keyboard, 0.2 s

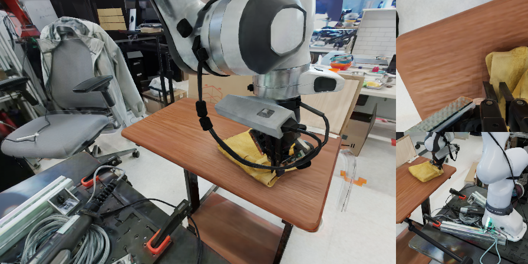R 149 300 306, 9 99 -11, -55 14 82, 9. Camera 332, -4 54 84, 100 7 0

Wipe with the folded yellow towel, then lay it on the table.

> a18 w14 e3 x9
